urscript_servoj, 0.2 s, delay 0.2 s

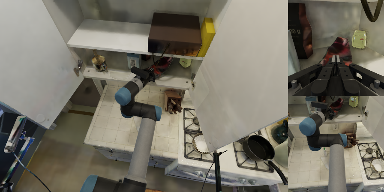R joints -185 -78 77 -164 -109 5, 734 -3 563, 89 -39 -25, -40 -92 1, 1. Camera 155 -43 1186, 53 8 -84, 15 -99 0
servoj([-3.2210, -1.3641, 1.3383, -2.8549, -1.8947, 0.0793])
rq_move(251)

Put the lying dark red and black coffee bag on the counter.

servoj([-3.0759, -1.2696, 1.2105, -2.7611, -2.2705, 0.2088])
rq_move(80)
